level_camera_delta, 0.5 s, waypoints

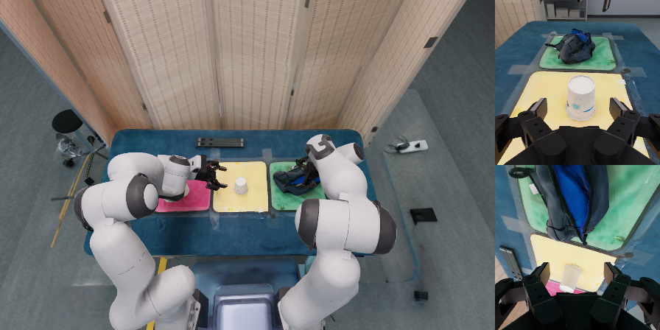R 236 1082 606, -53 84 15, 15 26 -95, 70. L -98 1136 630, 86 51 7, 8 0 -100, 82. Camera 1251, 1 85 53, 100 -1 0

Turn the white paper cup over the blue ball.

R500500500500500500499 L500501498500500500501
